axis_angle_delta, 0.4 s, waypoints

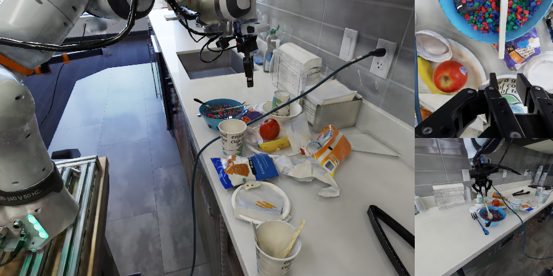R 653 371 159, 5 -24 -97, 38 90 -20, 29. Camera 300 -542 560, 16 82 -55, 97 -22 -5

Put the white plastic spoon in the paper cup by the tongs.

position: 0.3 0.3 -0.6; rotation: -0.14 0.58 -0.80 1.6; gripper: 2.8
